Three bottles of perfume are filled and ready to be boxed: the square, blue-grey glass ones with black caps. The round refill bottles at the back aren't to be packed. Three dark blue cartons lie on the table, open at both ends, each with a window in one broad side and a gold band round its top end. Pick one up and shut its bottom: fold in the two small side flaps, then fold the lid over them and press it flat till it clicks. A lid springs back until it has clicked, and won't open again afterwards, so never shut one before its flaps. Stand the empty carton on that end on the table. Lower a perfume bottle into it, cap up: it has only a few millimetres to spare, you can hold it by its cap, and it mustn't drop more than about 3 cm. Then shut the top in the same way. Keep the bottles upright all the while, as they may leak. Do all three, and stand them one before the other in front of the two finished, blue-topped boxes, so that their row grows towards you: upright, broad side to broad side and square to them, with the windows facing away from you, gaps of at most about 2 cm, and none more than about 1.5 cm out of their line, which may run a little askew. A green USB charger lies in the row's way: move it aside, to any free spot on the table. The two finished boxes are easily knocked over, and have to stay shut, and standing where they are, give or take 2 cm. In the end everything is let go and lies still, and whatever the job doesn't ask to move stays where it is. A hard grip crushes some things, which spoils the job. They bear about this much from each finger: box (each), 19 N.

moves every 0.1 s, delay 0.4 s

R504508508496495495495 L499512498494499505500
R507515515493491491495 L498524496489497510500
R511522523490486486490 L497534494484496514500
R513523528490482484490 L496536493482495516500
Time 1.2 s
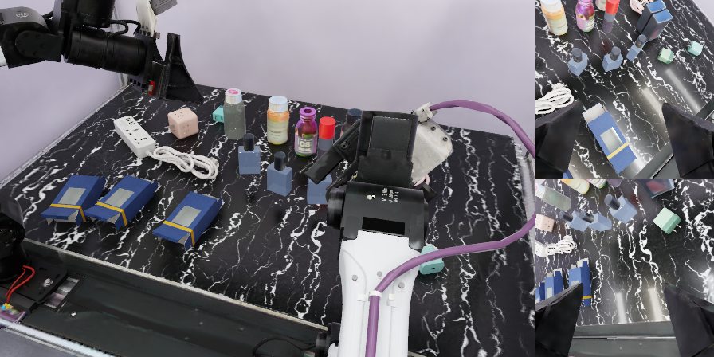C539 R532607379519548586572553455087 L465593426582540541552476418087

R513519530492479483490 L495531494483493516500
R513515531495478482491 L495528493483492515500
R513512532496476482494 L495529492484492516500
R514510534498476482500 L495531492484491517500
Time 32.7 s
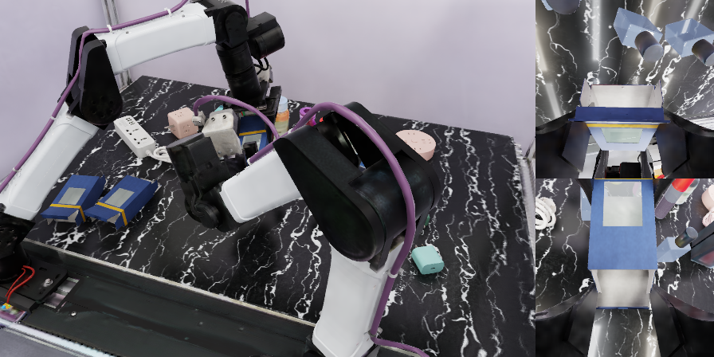C539 R493629415526527593594471482052 L492626437526596503595474485062

R498497502501500501490
R498497502501500501490
R499498502501500501491
R499500501500500500495
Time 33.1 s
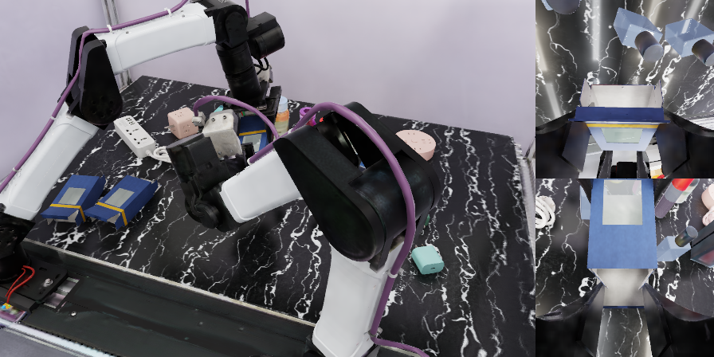C539 R493629415526527593594470482038 L492626437526596503595474485062

hold
hold
hold
hold
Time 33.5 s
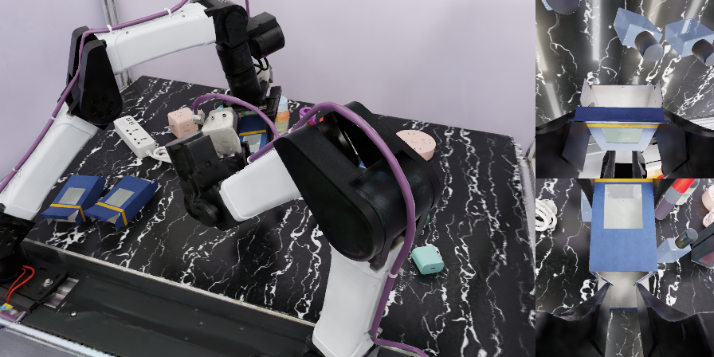C539 R493629415526527593594471482027 L492626437526596503595474485062

R500501506
R501499513501499501500
R501498515
R502498514501499501500
R501497510
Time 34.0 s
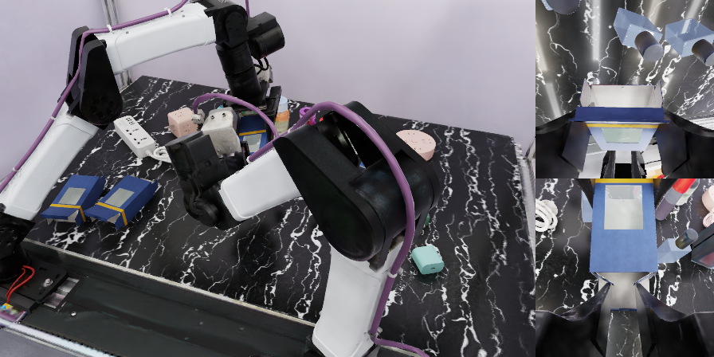C539 R493629415526527593594471482026 L492626437526596503595474485062

R499497506
R500497489500500499500
R501497477499502498500
R503498468498504498500
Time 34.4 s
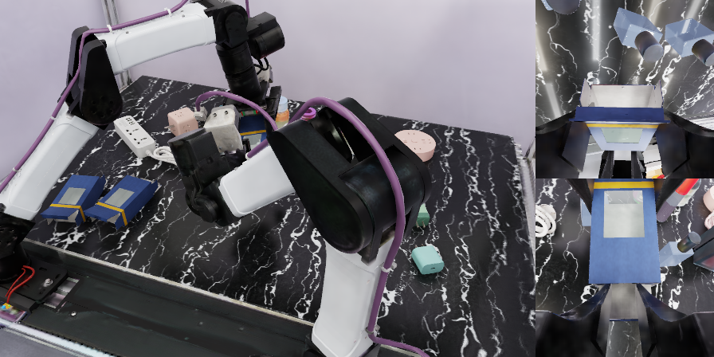C539 R493629418527527593594472481026 L492627437526596503595475485062

R506498468498504498500
R506499470499503498500
R507501474499502497500
R504503475498501497500
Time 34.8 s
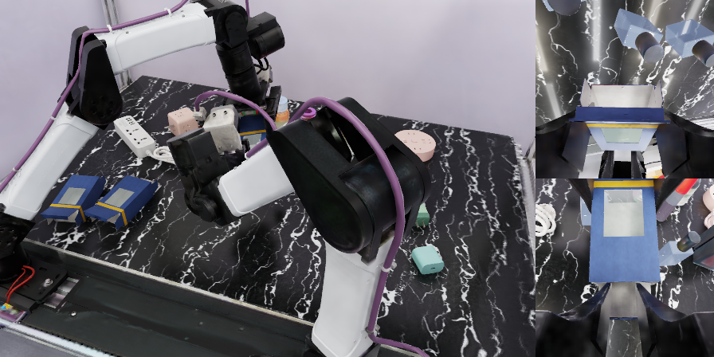C539 R492628416527527592594472481026 L492627437526596503595475485062

R505504477498500497500
R506505480498500497500
R506504482499500497500
R506505483499500496500
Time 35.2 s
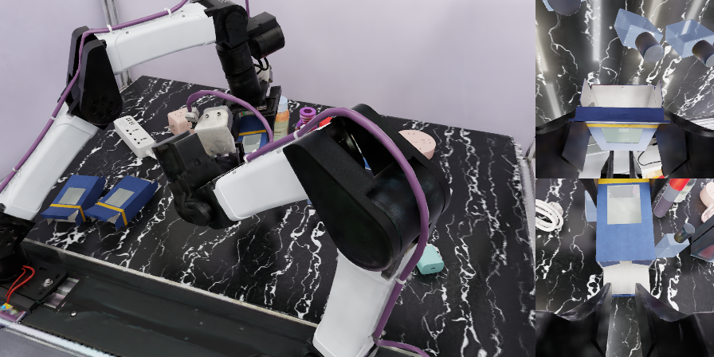C539 R490625410527526593595474480026 L492627437526596503595475485062

R506505483499500496500
R507505484499500496500
R508506486498501496500
R510507488498501496500
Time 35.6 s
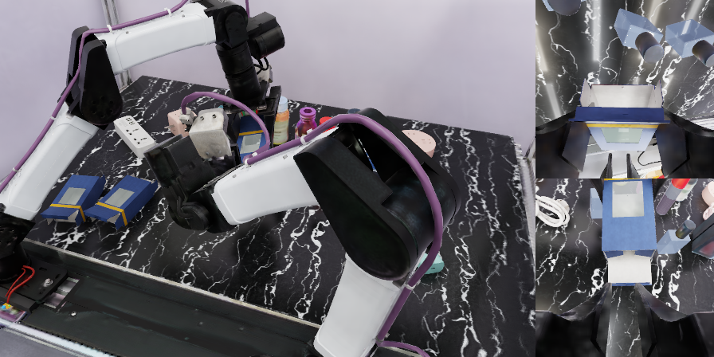C539 R488624407525526593595475481026 L492627437526596503595475485062

R510508490498501496500
R510506491498501496500
R510506491499501496500
R509506491499501496500
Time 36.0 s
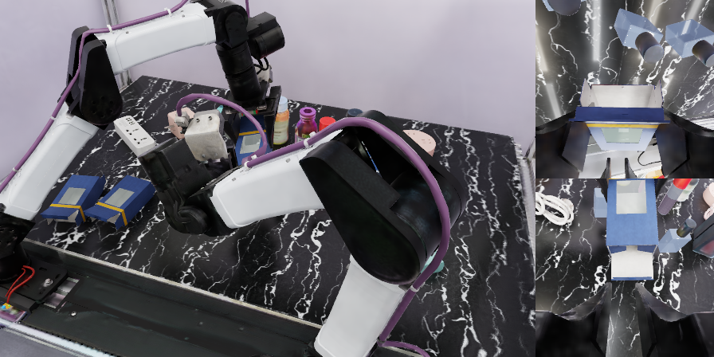C539 R487624405524526594595475482026 L492627437526596503595475485062

R508505492499501497500
R505504495
R503502498
R502502499
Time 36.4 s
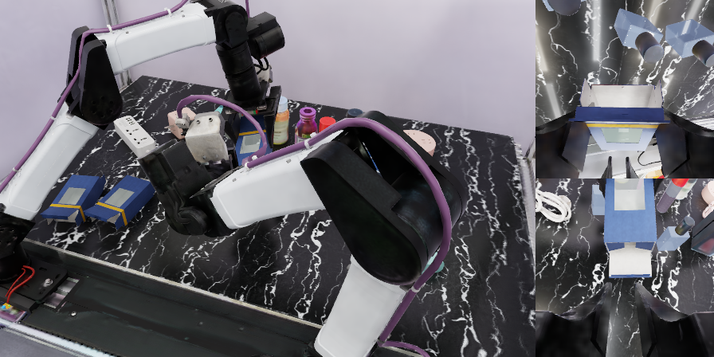C539 R489624404525526593595474482026 L492627437526596503595475485062

hold
hold
hold
hold
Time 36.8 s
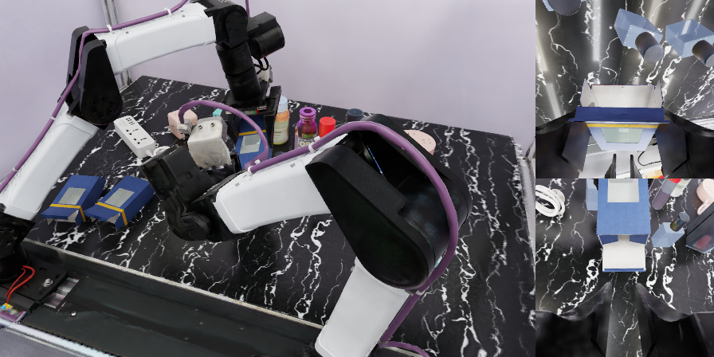C539 R490625403526526593594472481026 L492627437526596503595475485062

hold
R508500492492498500530
R517501484485496500530
R528493484479494503521
R533486489476494506500
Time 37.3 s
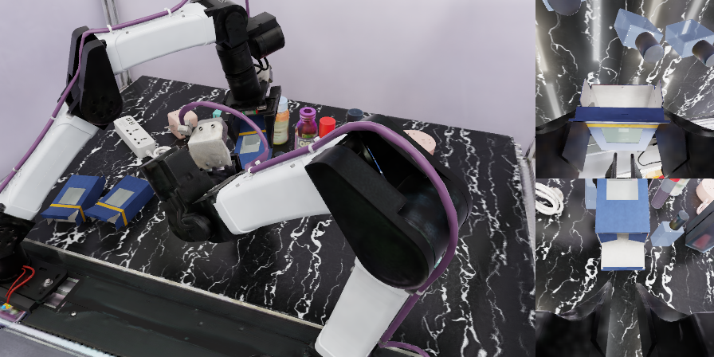C539 R490625402527526593594471481026 L492627437526596503595475485062

R524488495479495506500
R520487501481494506500 L496497498501504497500
R518489503481492506500 L493494496502509495500
R519488506482492506500 L493491496503510493500
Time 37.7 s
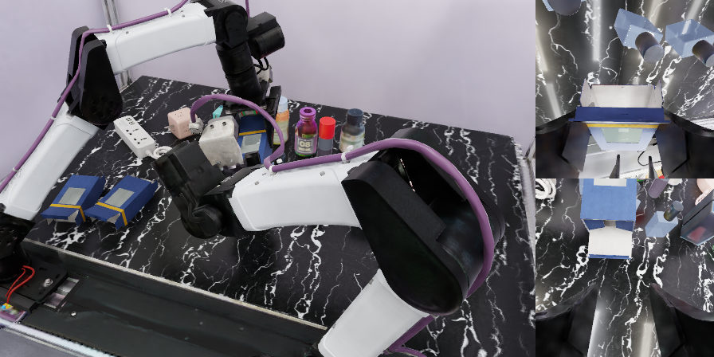C539 R499623398525538589595471486055 L492627437526596503595475485062

R523482512485493507500 L500484497506514488500
R521481516486492508500 L503484496508517486500
R518485516487491508500 L503489496507517488500
R518490523486492508500 L505491495507517488500
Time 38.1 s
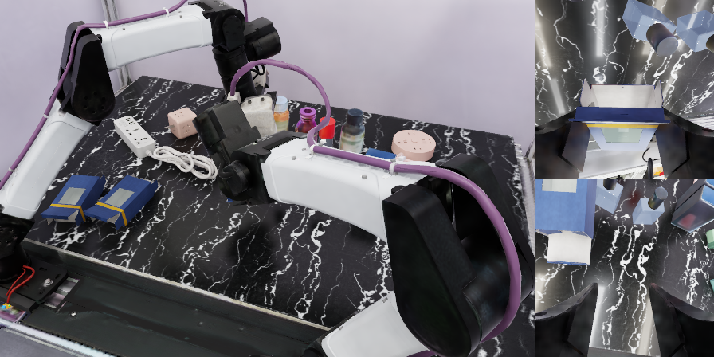C539 R509619400524553581596476487055 L488627434525597500595476481062

R516496527486492508500 L507492495507517487500
R519498532486494508500 L506495492507518488500
R511498525490494506500 L508494495506514489500
R507502527490493507500 L511492495506515488500
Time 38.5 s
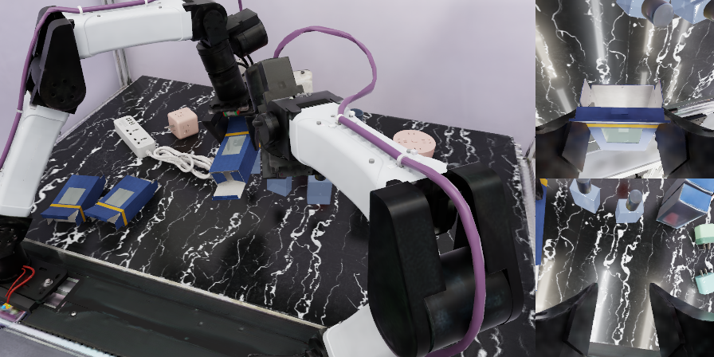C539 R519613404521563575598481489055 L485623431534594501589468468062

R505506531490493507500 L511493492506516488500
R508508538489494508500 L510495488506517488500
R509516541487495508500 L510494484506519487500
R505520539486494509500 L513492483507521486500
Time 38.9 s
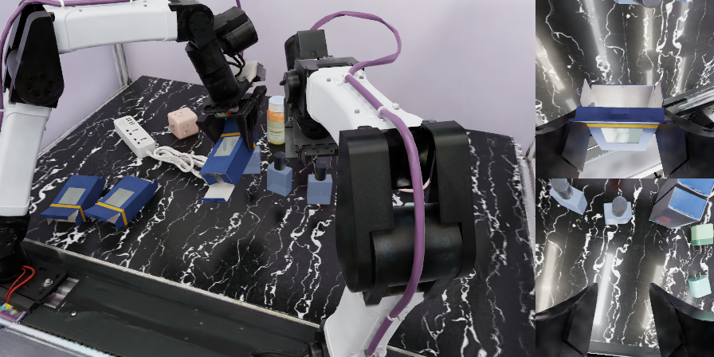C539 R526614411519573566598484489055 L483622429541591500582463457062

R500518535488494509500 L514492485507520486500
R498518536490494508500 L515493485507519487500
R498518537492495507500 L514495485507519487500
R498517540494495507500 L514496484507519487500
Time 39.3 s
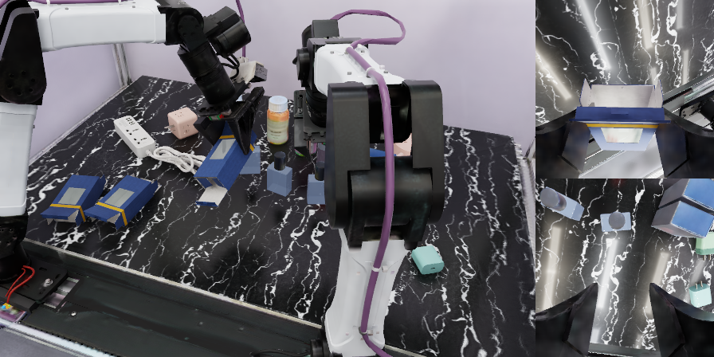C539 R529620423514582555599488492055 L482622425547588496573459445062

R499512529496495506500 L515495481507522485500
R500506516498496505500 L516494479508524483500
R500499506499496504500 L518493476508526482500
R500494506501497504500 L519493475508527482500
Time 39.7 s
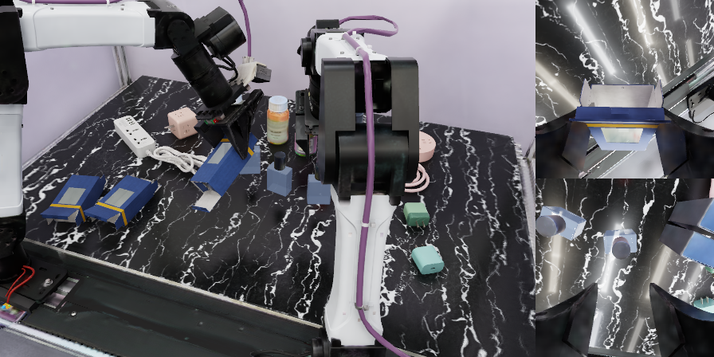C539 R529626434510588547599492494055 L482621421553584492560456433062

R500494507502497504500 L521493475508527481500
R500495507502497504500 L520494475508528481500
R500497506501497503500 L520495474509528481500
R500499505 L520494474509528480500
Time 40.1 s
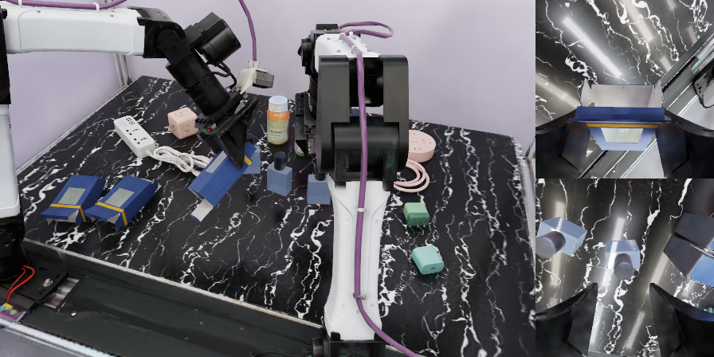C539 R529629436509590543600493495055 L483621415560579485540454421062

R499502502 L521495473509528480500
R499504500 L521495474508528480500
R499503498 L522495474508528480500
L522496474508528480500
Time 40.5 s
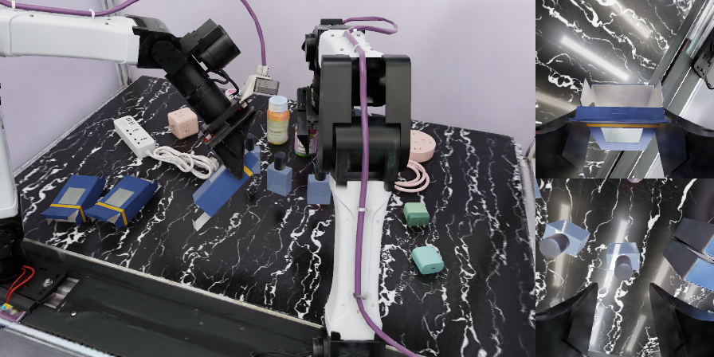C539 R530627438506589546600496497055 L485622409564573476518455413062

L523498473508528481500
L523500473507528481500
L524503474507528481500
L525507475506528482500
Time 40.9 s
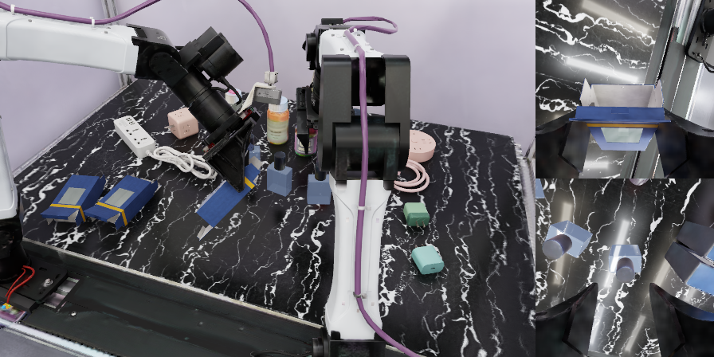C539 R529628438504589545600497498055 L489622402566565463488461409062

L526513477506528484500
L527515477506528484500
L530513480506528483500
L532508482507529481500
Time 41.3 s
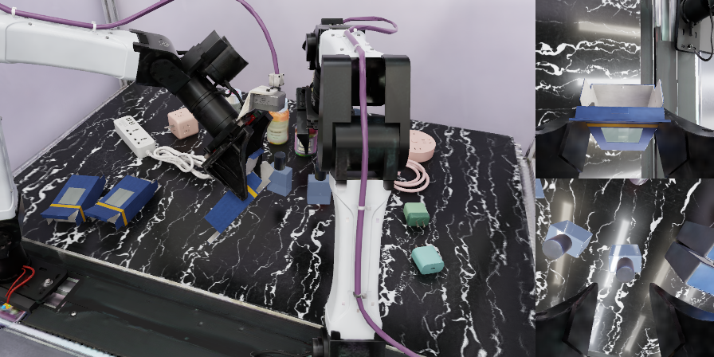C539 R529628438504589545600497498055 L494620396566558452462471412062

L535505486506529479500
L535508488506529479500
L528511490500522479500
L521513491493516479500
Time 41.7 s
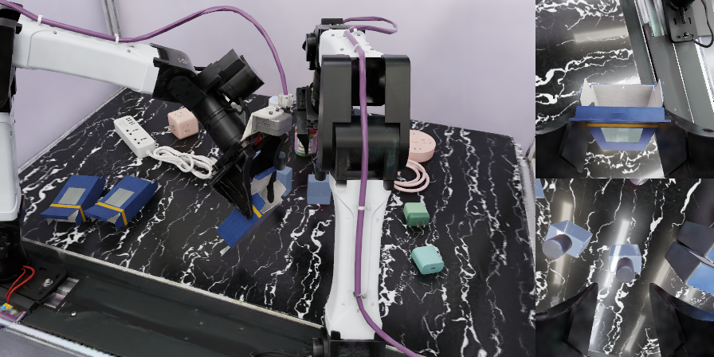C539 R529628438504589545600497498055 L498625392559556442443479421062

L514513493488511479500
L512513496485509479500
L509511502484506480500
L506508509482504480500
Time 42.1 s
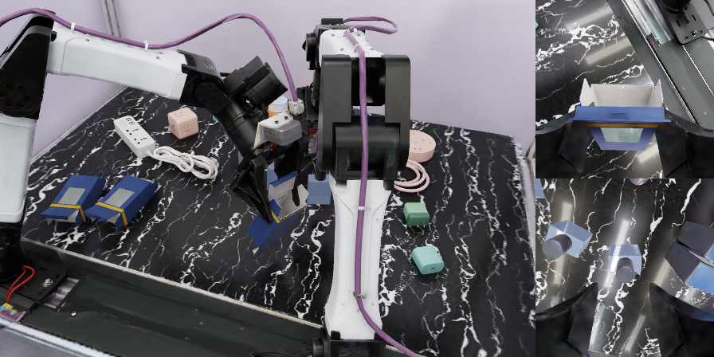C539 R529628438504589545600497498055 L508627390555548432424495435062

L502510510483504482500
L500512509484504484500
L498515507487504488500
L497516505489504492500
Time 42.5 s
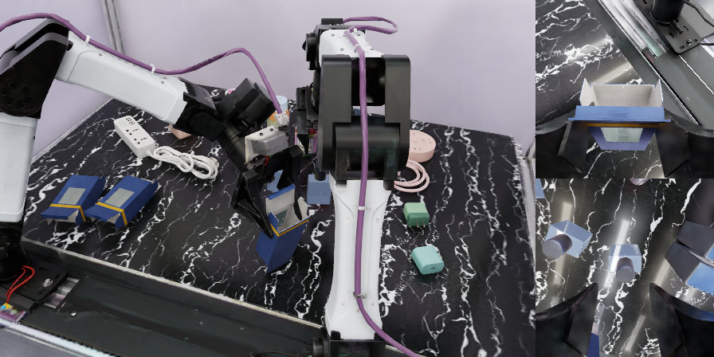C539 R529628438504589545600497498055 L509633389558530424421499439062

L497515505492503494500
L498513505494503496500
L497514504496502497500
L498516504496502497500
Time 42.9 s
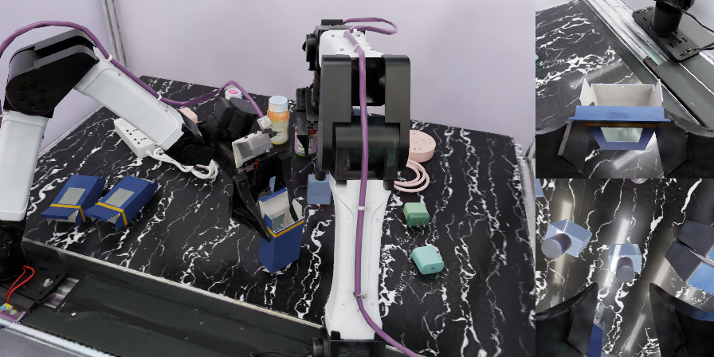C539 R529628438504589545600497498055 L508637390560512421421498439062

L498516504497501498500
L498519504
L497519504498500501500
L497520504498500502500
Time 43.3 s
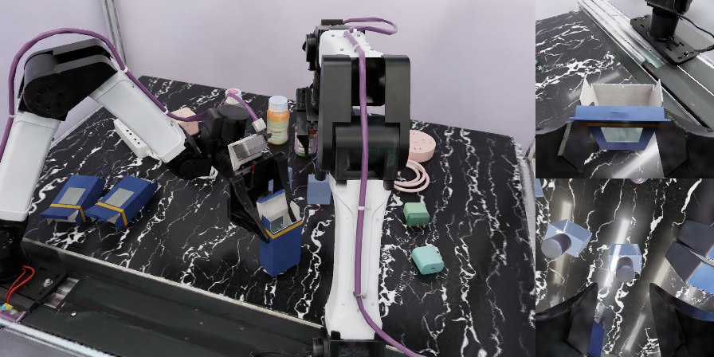C539 R529628438504589545600497498055 L507638391559506420420499440062

L497523505497500503500
L497523504497500503500
L497522504497500503500
L497519504498500503500
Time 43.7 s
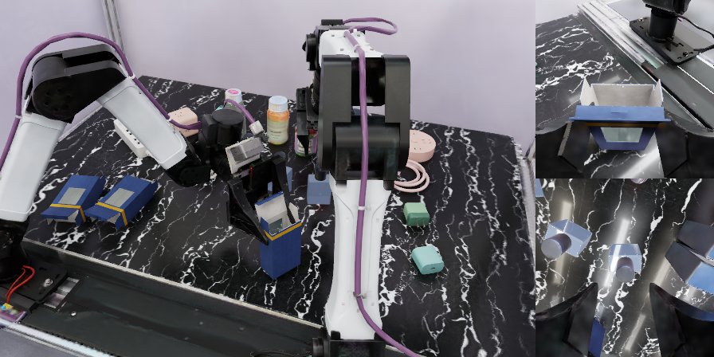C539 R529628438504589545600497498055 L507639391559504420419500441062

L498518504498500503500
L498518504498500503500
L498518504498500503500
L498517503498500504500
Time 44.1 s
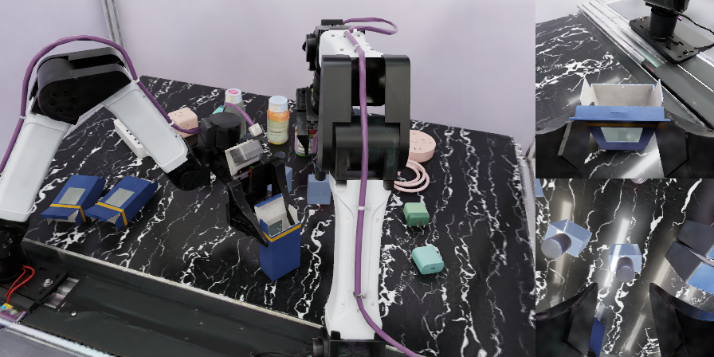C539 R529628438504589545600497498055 L507641391559503419419500441062

L499514503499499504500
L499514502499499504500
L499513502499499504500
L499513502499499504500
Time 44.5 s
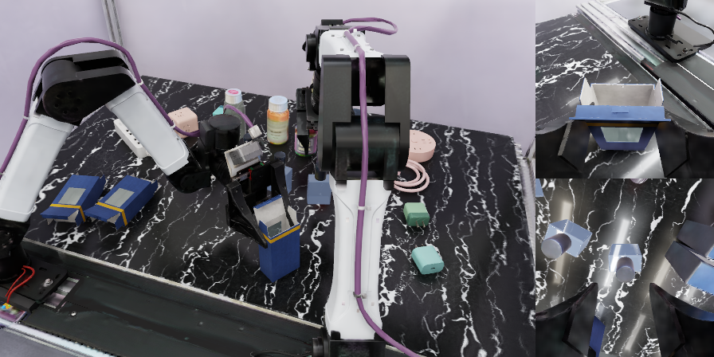C539 R529628438504589545600497498055 L507641391558502419419500442062

L499513502499499504500
L499513502499499504500
L499513503499499505500
L499514503499499505500
L499514502499499505500
L499513502499499504500
L499513502499499504500
L499513502499498504500
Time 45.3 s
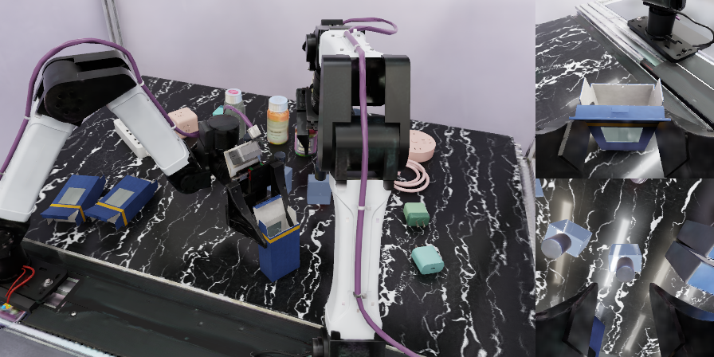C539 R529628438504589545600497498055 L507641391558502419419500442062

R501511503502500500500 L499513501500498507500
R501523506504500500500 L499513500501498510500
R501530505503500500500 L500505499502498508500
R501525506504499500500 L501498497503498507500
R501513510505499500500 L501498497502498506500
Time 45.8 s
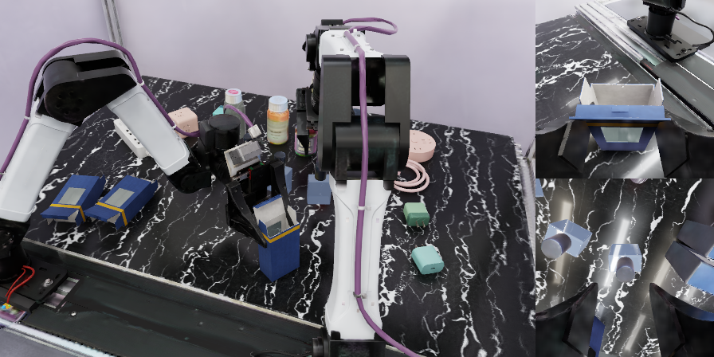C539 R529628438504589544600497498055 L507642391558502418418501442062

R501510509505499500500 L502498497501498506500
R501504508504499500500 L502498497500498505525
R501502507503499500500 L502498496500498504525
R501499507503499500500 L502496496500498502520
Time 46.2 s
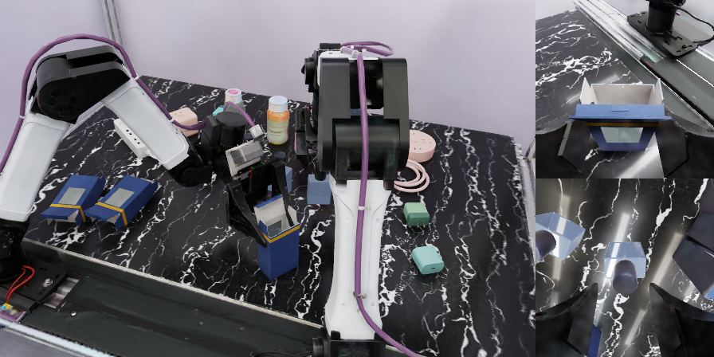C539 R529639436504591542600496498055 L507642392557506418418500443062

R501498507503499500500 L503491496
R501498506 L503489497502500497500
R501498506 L502489498502500497500
R501499505 L502489497502501496500
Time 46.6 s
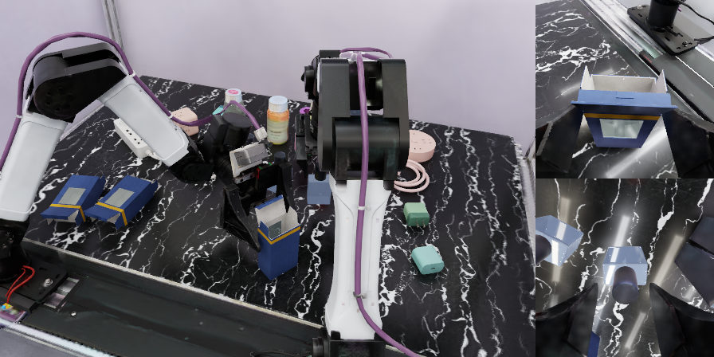C539 R529641436504590543600496498055 L506644392559509420420493441086

R501499504501500500495 L502488498502501496500
R501499503501500500495 L502488498502501496500
R501500501500500500490 L501491498501501496500
R501500501500500500490 L501495499
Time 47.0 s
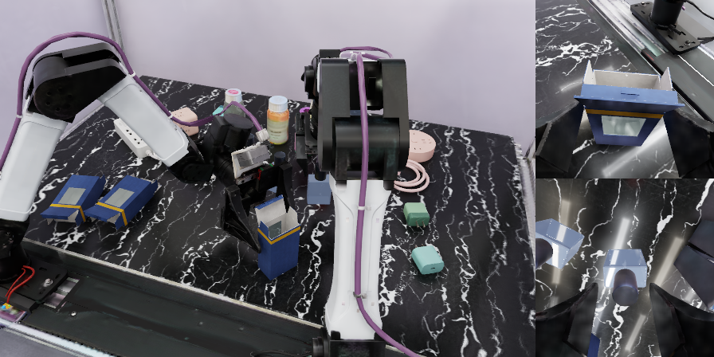C539 R529641437504590544600496498055 L506645392560510421421492439086

R501500501500500500490
R501500501500500500490
R500500501500500500490
R500500501500500500490 L499502499
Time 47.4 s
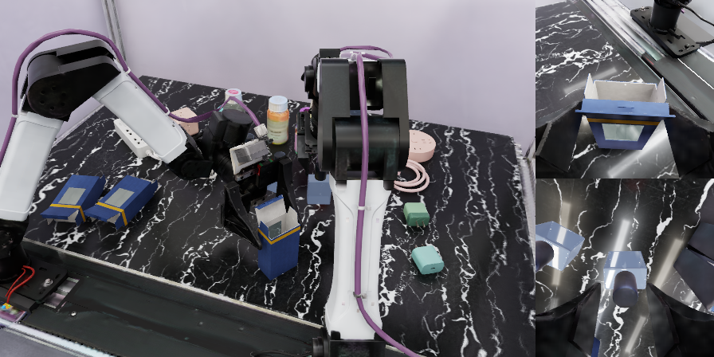C539 R529640437504589545600497498044 L507641392560509420420496440086

R500500501500500500490 L499503499
R500500501500500500490 L499503499
R500500501500500500490 L499504499
R500500501500500500490 L499504499
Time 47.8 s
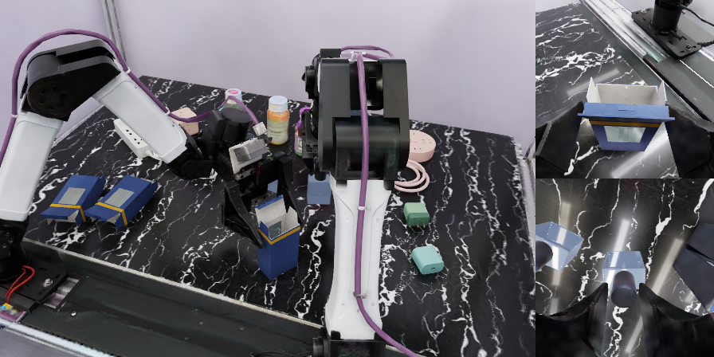C539 R529640437504589545600496498031 L507641392560509420420498440086

R500500501500500500495 L499504499
R500500501500500500495 L499504499
R500500501500500500495 L499504499
R500500501500500500505 L499504499
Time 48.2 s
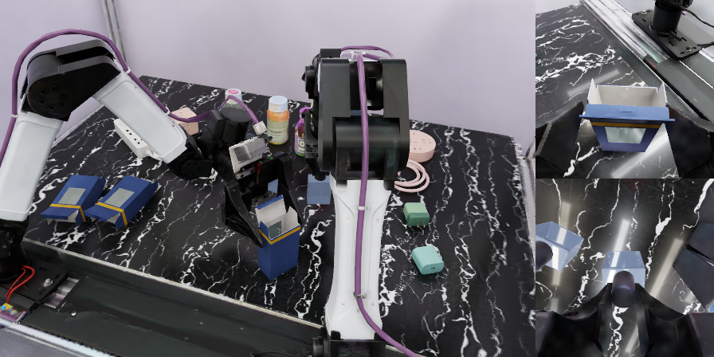C539 R529640437504589545600496498023 L507640392560508420420498440086

L493493503499501504500
L487483506498502506500
L484469511498501506500
L485451515
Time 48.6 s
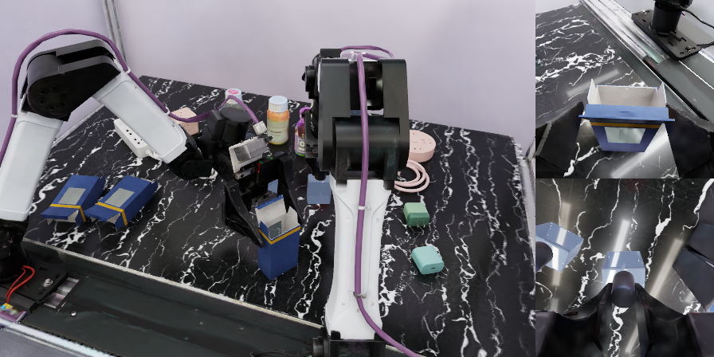C539 R529640438504589545600496498023 L507640392560508420420498440086

L491438523502498497500
L495437528503495496500
L497454522503496497500
L488475519500492505500
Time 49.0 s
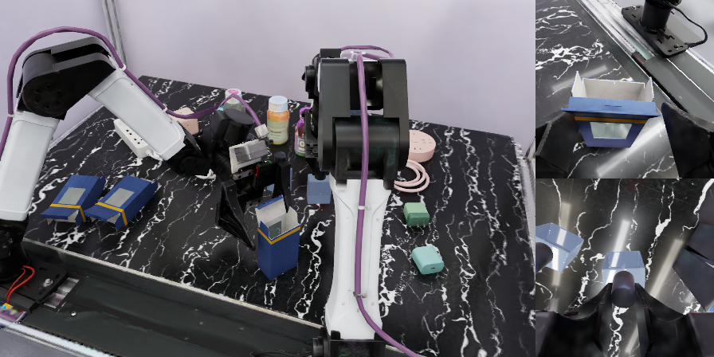C539 R529640438504589545600496498023 L503639391557511418419488442086

L481491517499487512500
R499490491496497500500 L474499520498483516500
R498479483493495500500 L471502522498479519500
R497465483494492500500 L474503522498479518500
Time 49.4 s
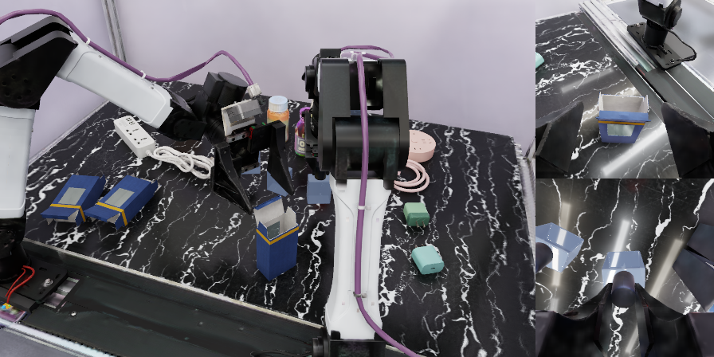C539 R529640438504589545600496498023 L502625397560510420421491439086

R496456484496490501500 L476505520498480518500
R495453484497488501500 L479505519498482517500
R493451480498487501500 L479505519498483516500
R491450475499487501500 L478505519498482516500
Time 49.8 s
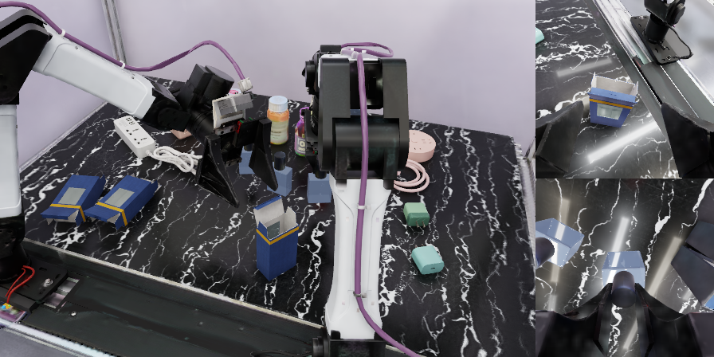C539 R529637437503590542600496501023 L494626400568518429432478430086

R489451472499487501500 L478505518498483515500
R486449466501487501500 L477505518499483516500
R482447464503486502500 L477504518499483515500
R481450463503486502500 L477505518499483515500
